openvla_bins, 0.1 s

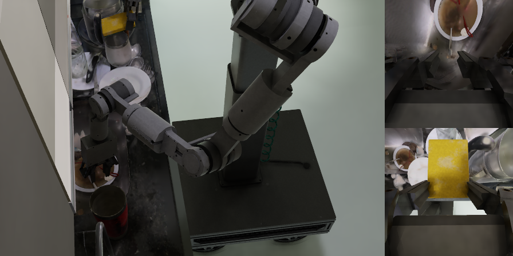R -213 -357 1582, -25 61 75, -17 -79 59, 64. L -282 142 1449, -16 57 81, 84 -36 41, 34. Base. Camera 1429, 0 -59 -81

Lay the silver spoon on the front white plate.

128 128 128 128 128 128 207 127 129 131 128 129 128 122 128 128 128
